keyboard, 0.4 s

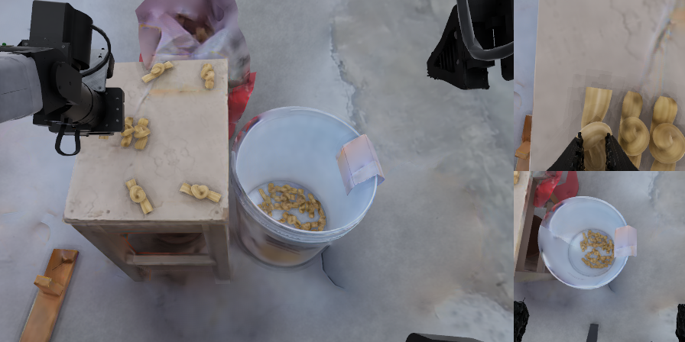R 233 242 256, -9 87 48, 99 1 17, 94. L -220 513 359, -4 90 43, 100 2 7, 14. Camera 553, 6 88 47, 100 -7 0

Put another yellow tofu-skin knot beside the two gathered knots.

L> d1 f5 x2
